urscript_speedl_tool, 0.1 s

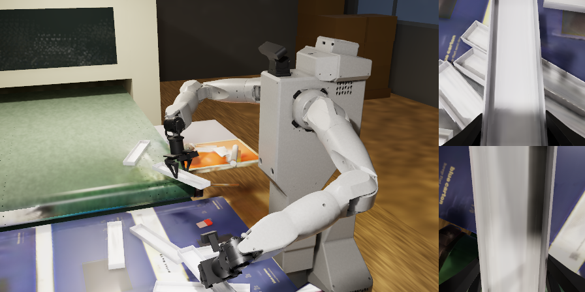R -159 766 1765, 13 99 -12, -69 0 -72, 55. L -23 801 1113, -33 74 58, 87 -1 50, 55. Base. Camera 936, 0 34 94, 100 0 0

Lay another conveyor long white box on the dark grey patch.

speedl(in_tool([0.128, 0.047, 0.028, 0.04, 0.04, -0.35]), a=5) # right
rq_move(112) # right
speedl(in_tool([0.000, 0.000, 0.000, 0.00, 0.00, 0.00]), a=5) # left
rq_move(113) # left
set_base([0.000, 0.000, 0.00])
